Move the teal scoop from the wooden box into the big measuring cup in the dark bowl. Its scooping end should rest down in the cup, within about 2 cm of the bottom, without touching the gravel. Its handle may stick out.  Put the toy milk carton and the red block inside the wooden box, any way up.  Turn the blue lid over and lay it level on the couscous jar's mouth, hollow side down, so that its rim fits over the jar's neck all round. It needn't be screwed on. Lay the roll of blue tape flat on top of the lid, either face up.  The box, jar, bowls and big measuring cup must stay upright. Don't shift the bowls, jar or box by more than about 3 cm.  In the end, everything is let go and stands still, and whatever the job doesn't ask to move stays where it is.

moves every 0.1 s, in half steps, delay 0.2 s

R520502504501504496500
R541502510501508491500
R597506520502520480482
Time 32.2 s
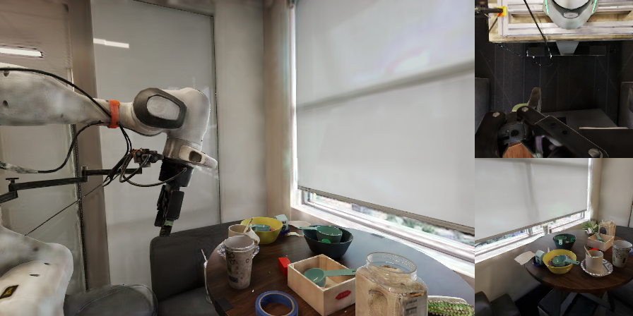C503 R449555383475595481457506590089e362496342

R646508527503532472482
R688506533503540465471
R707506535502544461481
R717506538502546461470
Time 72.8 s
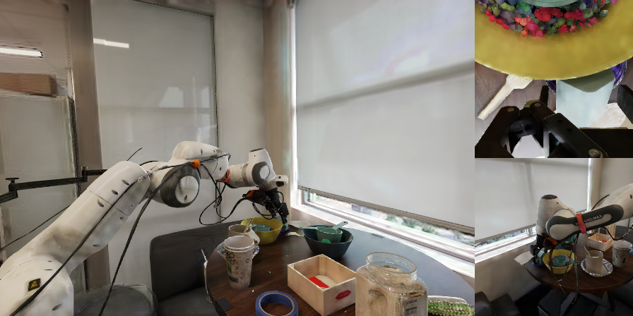C503 R544592509530594515455500589072e446527408

R497500497499500503460
R497500499501498502460
R498502501501498502460
R498502501501498502460
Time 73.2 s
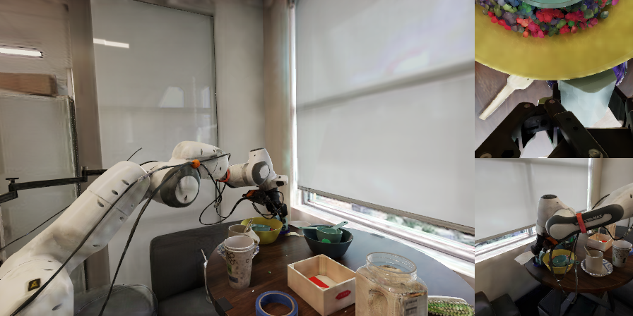C503 R544592509530594515455501589051e446527408

R498502501501498502460
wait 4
R501488502502498499490
R501474504
R504436507507500496490
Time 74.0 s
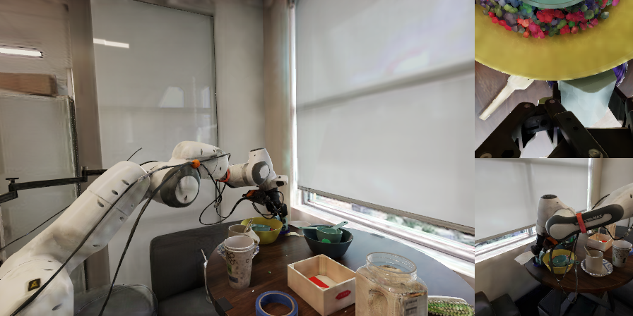C503 R544592509530594514455501589051e446527408

R509400508510500492490
R510372505511500490490
R510354499511500490490
R515372451506500494490
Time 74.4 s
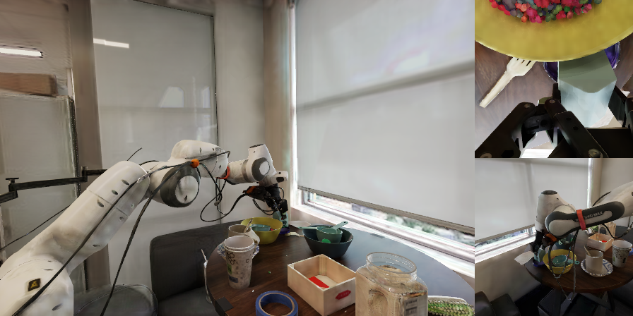C503 R546585510532593517454499589051e446526407

R521396405502502499490
R529424353497502503490
R531444319494504506490
R523460301492504509490
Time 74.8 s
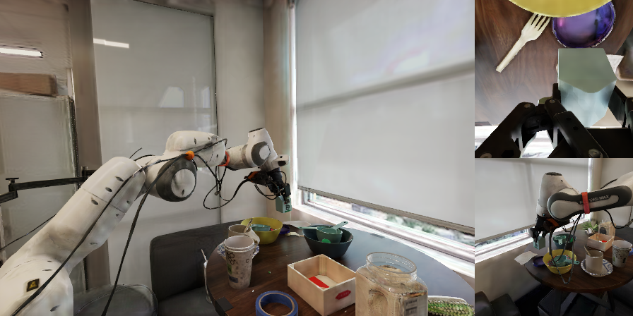C503 R550567505536591521455498589051e445521403

R512466296492504509490
R500478296494502506490
R492486298494502506490
R484500299495502504490
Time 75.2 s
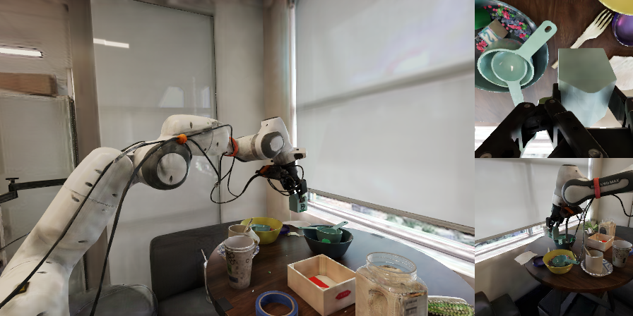C503 R559561479533593517457499590051e444511391

R482510299
R478522299
R473532298
R469540298
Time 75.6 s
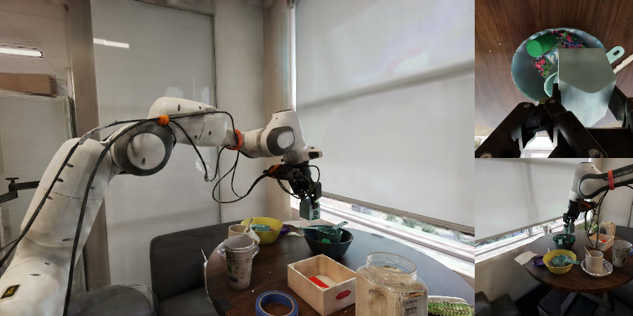C503 R561560451529595514457500590051e439502379

R467542298
R466538315
R466534334503502495490
R468522378503502495490
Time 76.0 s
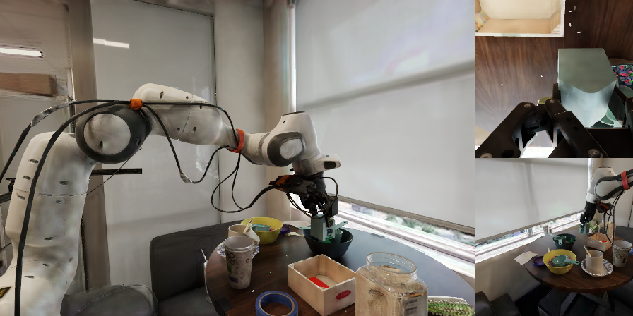C503 R562566422528595513457500590051e432495370

R472514415502502493490
R476504453502502493490
R482498477504502492490
R485494488504502492490
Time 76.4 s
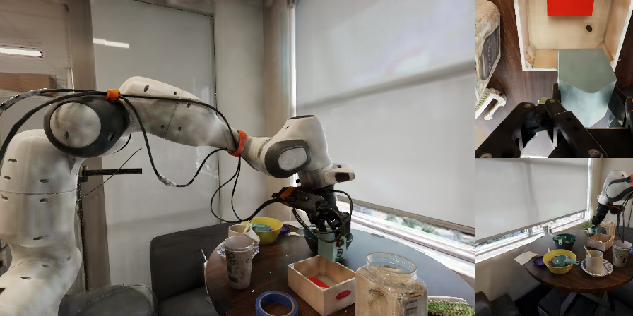C503 R560571404527595513457500590051e427493365

R488492489504502492490
R490492489502502493490
R490492489502502493490
R488496489502502493490
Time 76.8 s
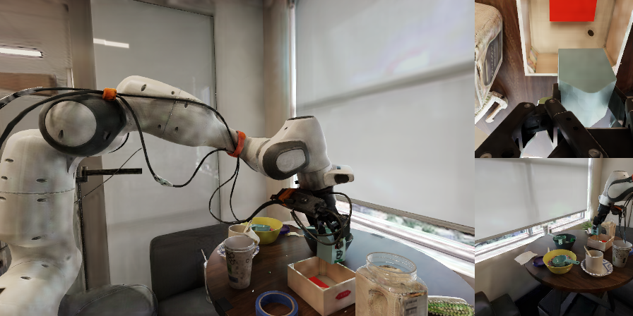C503 R559571403528595513457500590051e426492364

R489500491
R490504495
R495504497
hold
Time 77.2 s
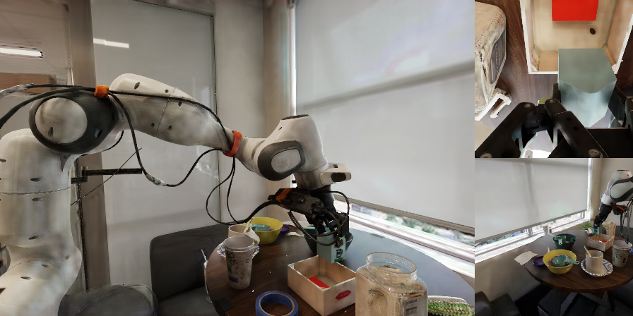C503 R558570402531594514458500591051e423491363

R505502503
R506502504
R506500504
R506500504
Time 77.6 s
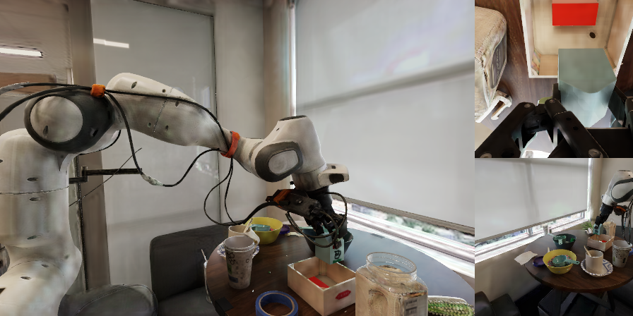C503 R557570402531594514458500591051e422491363

R506500504
R506500504
R505500503
R505500503
R507500502
R507500502
R506514500
R506528500
R504546501
R502558499
R497566499
R493568498
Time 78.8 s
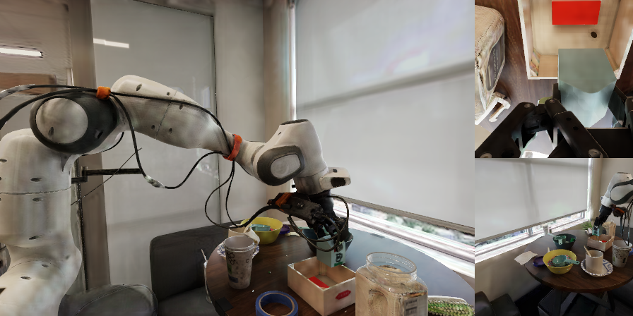C503 R558574402531594514458500591051e424491364

R491566497
R489564497
R489556497
R489548497
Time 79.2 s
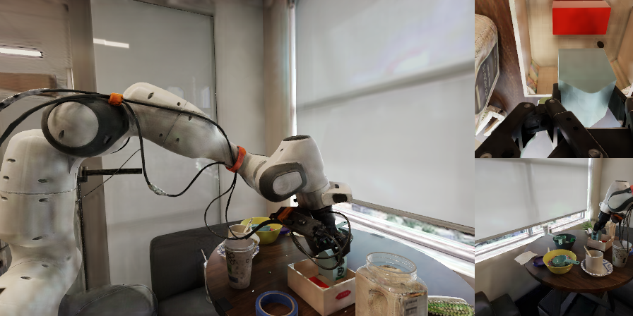C503 R559583402531594514458500591051e427493364

R489530497
R489516497
R489506497
R489502497
